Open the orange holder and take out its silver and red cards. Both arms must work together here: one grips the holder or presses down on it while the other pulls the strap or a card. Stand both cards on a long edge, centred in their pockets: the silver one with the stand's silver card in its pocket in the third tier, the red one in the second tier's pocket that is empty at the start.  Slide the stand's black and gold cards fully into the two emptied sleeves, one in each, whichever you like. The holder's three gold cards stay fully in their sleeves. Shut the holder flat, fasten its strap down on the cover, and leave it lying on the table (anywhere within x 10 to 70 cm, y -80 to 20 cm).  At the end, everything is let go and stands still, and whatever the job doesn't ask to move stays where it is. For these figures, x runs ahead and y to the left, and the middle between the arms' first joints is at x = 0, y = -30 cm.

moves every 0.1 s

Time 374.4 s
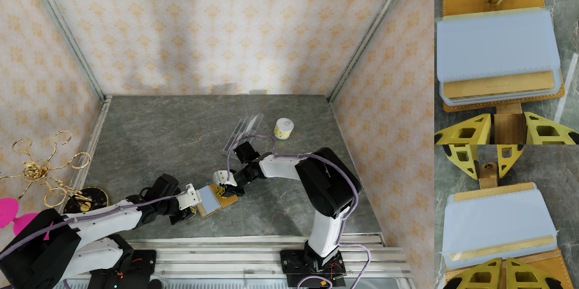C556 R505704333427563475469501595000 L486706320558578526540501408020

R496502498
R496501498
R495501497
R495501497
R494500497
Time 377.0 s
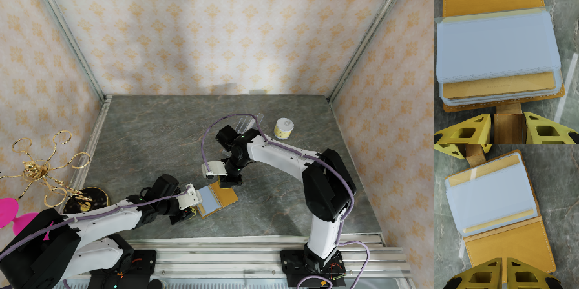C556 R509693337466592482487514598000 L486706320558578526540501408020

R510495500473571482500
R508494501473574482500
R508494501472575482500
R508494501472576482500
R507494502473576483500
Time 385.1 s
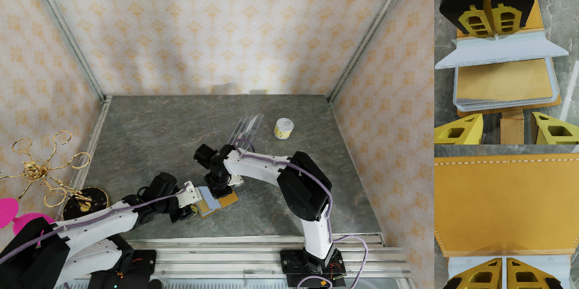C556 R504705330486598489548497412000 L487700322561574530542503409032

R509495503498499505500 L504493502501493494500
R511494503497499507500 L505498502501494494500
R513494504497499508500 L505503502501494494500
R513494504497499507500 L503507501500495496500
R513494504499499504500 L503508502501495497500
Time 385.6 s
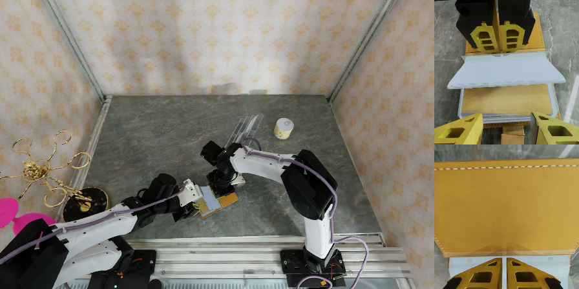C556 R504705331476596483549497413000 L489698323565568534546502411032

R512494504 L504509503501495496500
R513494504 L502509502501496497500
R513494504 L500508501500496498500
R513494504 L499505500500497499500
R512494503 L498506499
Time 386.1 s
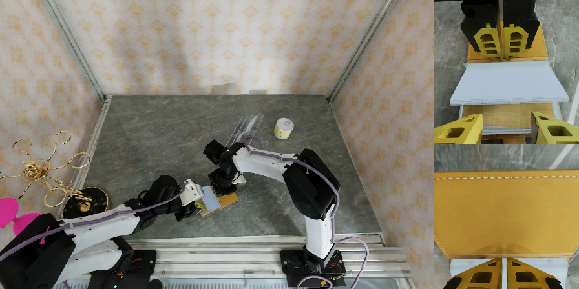C556 R505705331475595483549497413000 L491698324567564537547502412032

R509495502 L497508498499498501500
R505495499 L497509497498498502500
R501495497 L497508497498498502500
R500495496 L498505498
R499496496 L498503499
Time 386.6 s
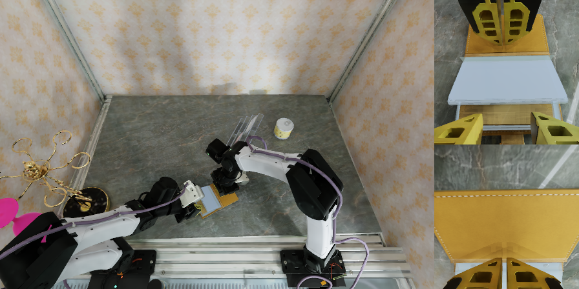C556 R507704332476596485549498413000 L490700324565566537549501413032

R499498497
R498498498
R498499499
R498499500
R498499500
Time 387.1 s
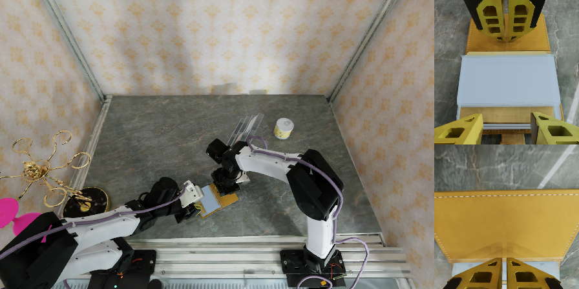C556 R508704332477596484549497413000 L490700324565566538549501413032

R498499501
R498499500
R498499501
R498499501
R499499501
R499499501
hold
R498499501
R499499501
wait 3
R498499500 L502502501
R497499500 L504504502
R497499500 L506505503
R497499500 L507502505
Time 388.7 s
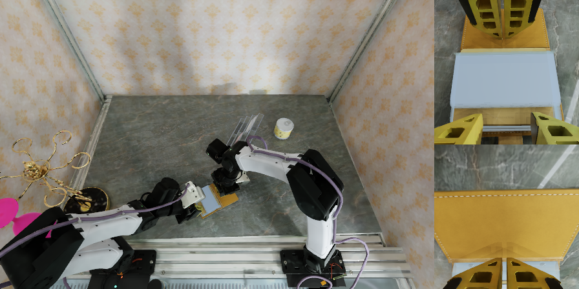C556 R508704332477596484549497413000 L491702323565567536548501412032

R496499500 L505501505
R495500499 L503503504
R494500498 L501504503
R493500497 L500505502
R494501498 L499506501
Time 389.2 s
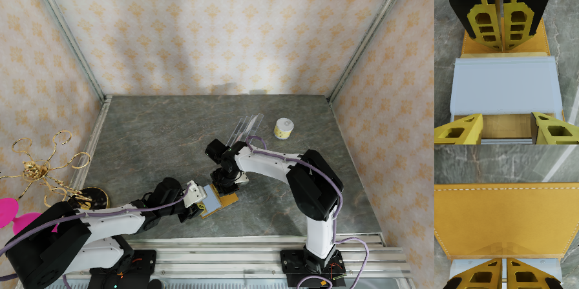C556 R507704332477596484549498413000 L493702325567564538548502412032

R495501499 L498506500
R495501500 L498506499
R495501499 L497506499
R495501499 L497506499
R495501499 L497506499
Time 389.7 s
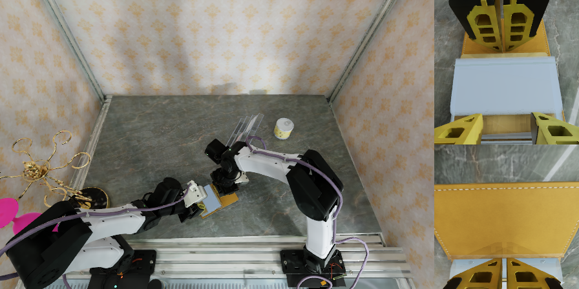C556 R507704332477596485549497413000 L493702325567564538548502412032

R495501500 L497506499
R495501500 L497506499
R496501500 L497506499
R496501500 L497506499
R496501499 L497506499
R496501499 L497506499
R496501499 L497506499
R496501499 L497506499
R497501499 L497506499
R497501499 L497506498
R497501499 L497506499
R497501499 L497506499
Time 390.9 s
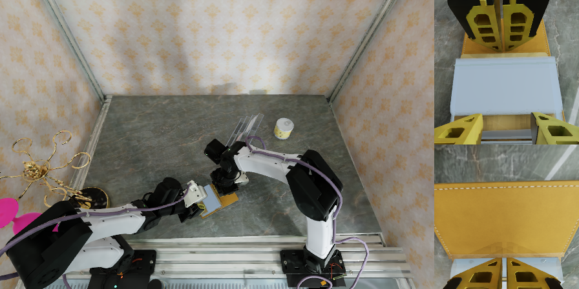C556 R507704332478596485548497412000 L493702325567564538548502412032

R498501499 L497506499
R497501498 L497506499
R496501498 L497506499
R495501498 L497506498
R494501497 L497506498
R494501497 L497506499
R495501497 L497506499
R494501497 L497506499
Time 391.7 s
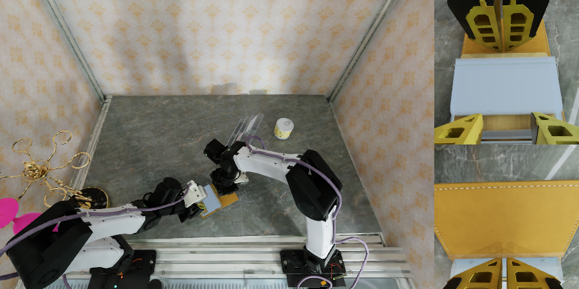C556 R507704332479597485548497412000 L493702325567564538548501412032

R494501497 L497506499
R494501497 L497506499
R494501497 L497506499
R494501497 L497506499
R494501497 L497506499
R501500501 L497506499499499502507
R508500504 L497506498499499502507
R513493507497499505500 L495499498
R519486509495499508500 L493493499
R529482513494499510500 L486491494497500506500
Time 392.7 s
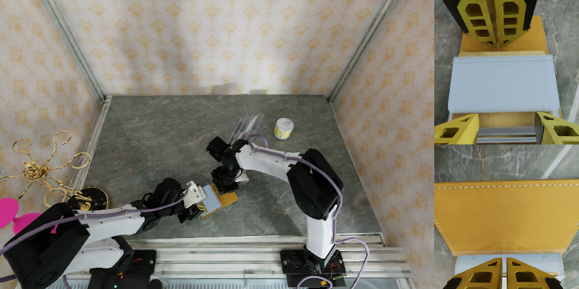C556 R507703333472594481548497413000 L492702324566565537548501412039

R540481517496499509500 L481490492496502508500
R543481515497499506500 L481490493495503509500
R543488507497497504500 L486494496496504508500
R540497499496496501500 L492498495496505507500
R538502496496497500500 L495500495497506505500
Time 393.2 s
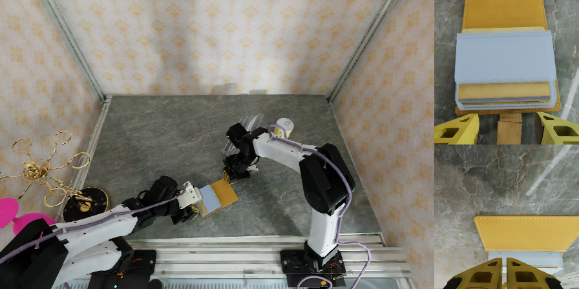C556 R515698342460589480548502412000 L487701321559573533547502412039

R537504494495498498500 L498497497498506503500
R535506491495498497500 L500494500499505501500
R531505490496498497500 L502493501500504500500
R529508488496499495500 L502493501499504500500
R528511488495499495500 L501494501499505501500
